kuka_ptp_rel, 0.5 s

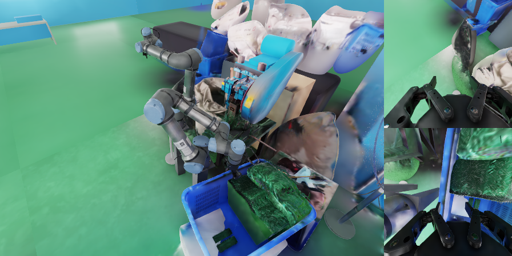R joints -132 -60 -149 -62 98 -51, 100 -454 131, 7 11 -99, 15 -98 -10, 67. L joints 25 -83 -93 -72 71 41, -20 796 478, 15 46 -88, 94 -35 -3, 87. Camera -424 -998 1151, 32 68 -66, 91 -42 0

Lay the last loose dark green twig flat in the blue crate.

R: PTP_REL {A1 44.11, A2 22.70, A3 -4.15, A4 -15.95, A5 -1.72, A6 41.52}
R: GRIP(66.6)
